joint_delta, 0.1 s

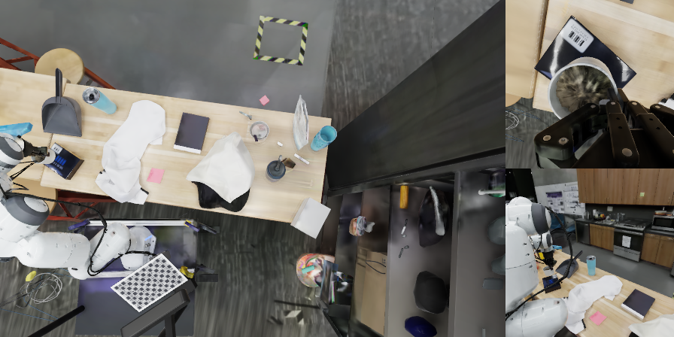R joints 41 13 0 -119 -1 132 -142, 433 384 176, 0 0 -100, 7 -100 0, 6. Camera 158 -611 1397, 14 0 -99, -4 -100 -1

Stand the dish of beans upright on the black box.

R501545499479499567503494
